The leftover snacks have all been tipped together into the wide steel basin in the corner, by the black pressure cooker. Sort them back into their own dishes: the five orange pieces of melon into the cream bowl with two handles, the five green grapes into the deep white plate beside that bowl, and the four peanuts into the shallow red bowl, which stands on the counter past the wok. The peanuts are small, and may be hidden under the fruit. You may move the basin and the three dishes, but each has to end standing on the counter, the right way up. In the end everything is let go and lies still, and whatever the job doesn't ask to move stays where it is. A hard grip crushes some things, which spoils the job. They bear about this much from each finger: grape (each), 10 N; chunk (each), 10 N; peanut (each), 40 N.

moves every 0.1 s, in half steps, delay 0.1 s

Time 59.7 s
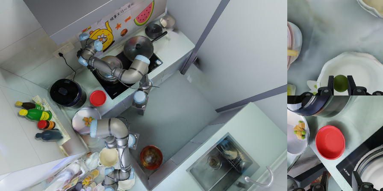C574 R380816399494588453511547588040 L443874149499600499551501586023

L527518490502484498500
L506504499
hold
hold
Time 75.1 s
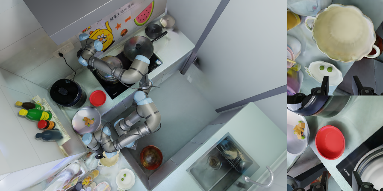C574 R380816399494588453511547587040 L415841213524585453552529580039

hold
hold
hold
hold
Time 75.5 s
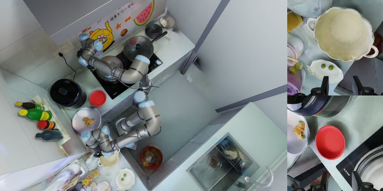C574 R380816399494588453511547587040 L416841213525585453552530580039

L487504505500502502500
L449510521502504510500
L399520545506506517500
L353532579510508527500
L325548620514508530500
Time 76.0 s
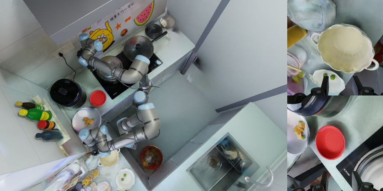C574 R380816399494588453511547587040 L400844220515588455552532579039

L315564665519510531500
L325578703522510528500
L351590731526510525500
L388594739524506519500
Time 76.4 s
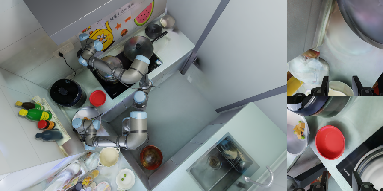C574 R380816399494588453511547587040 L368858255495594467551531580039

L426590724523506514500
L460574684518504509500
L481550618513504505500
L494522552507500503500
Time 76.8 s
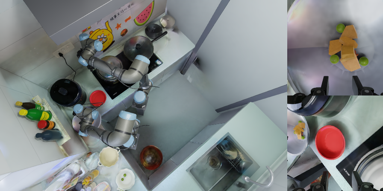C574 R380816399494588453511547587040 L358872289488597479551524582039

L497504513
hold
hold
hold
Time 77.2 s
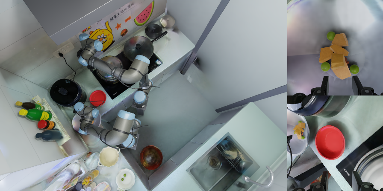C574 R380816399494588453511547587040 L358872291487597480551524583039

hold
L500500500500500500506
L500500500500500500506
L500500500500500500506
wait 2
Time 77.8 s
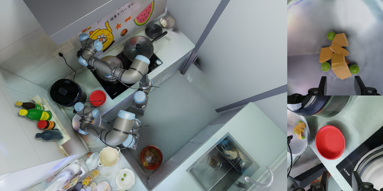C574 R380816399494588453511547587040 L358872291487597480551524583045

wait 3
L493526497
L481580488500502500500
L475628477
L481618475
L493562487
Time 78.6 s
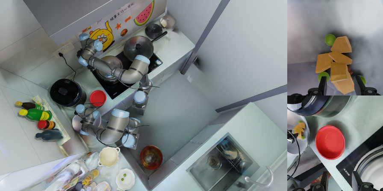C574 R380816399494588453511547587040 L354890288487597480552524582045

L499516496
hold
hold
hold
L500500500500502500485
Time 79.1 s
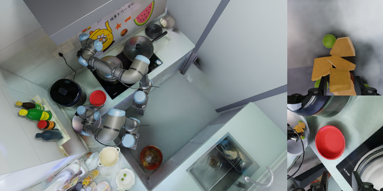C574 R380816399494588453511547587040 L354892288487597480552524582045

L500500500500502500485
L500500500500500500485
hold
hold
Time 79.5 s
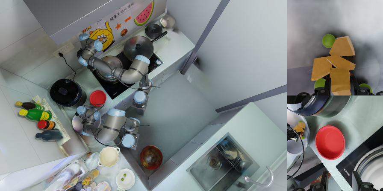C574 R380816399494588453511547587040 L354892288487597480552524582030

L500498500
L500492500
L500486500
L498488500
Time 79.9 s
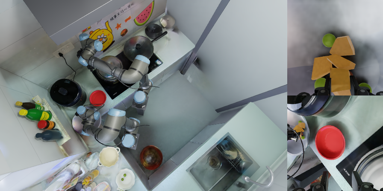C574 R380816399494588453511547587040 L354891288487597480552523582030

L498494500
hold
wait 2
L502478500
L506458499
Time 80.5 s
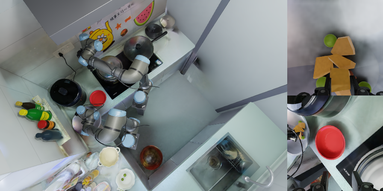C574 R380816399494588453511547587040 L354890288487597480552523582030

L517420484513508503500
L528398470528516507500
L542392446538522508500
L546404433538522508500
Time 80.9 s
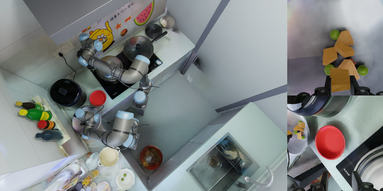C574 R380816399494588453511547587040 L359873283483598495558514580030

L551418418537522509500
L549422412537522511500
L552428408539522510500
L552430408539520510500
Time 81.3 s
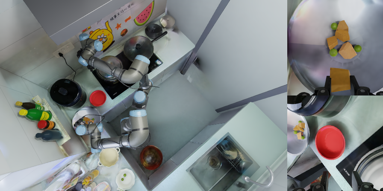C574 R380816399494588453511547587040 L368858267479595522569499573030

L533458442524512505500
L512482477509504502500
hold
hold
